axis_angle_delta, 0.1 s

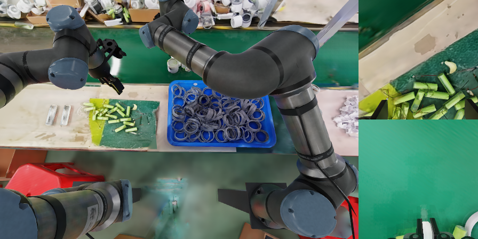R 737 52 20, -1 1 -100, 54 -84 -1, 12. L 440 279 146, 0 -1 -100, -56 -83 1, 88. Camera 69 3 747, 36 0 -93, 1 -100 0

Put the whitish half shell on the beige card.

right position: -0.1 0.2 4.9; rotation: 0.75 0.19 -0.63 0.6; gripper: 0.0
left position: 2.0 0.4 1.6; rotation: -0.71 0.11 0.70 12.3; gripper: 5.2
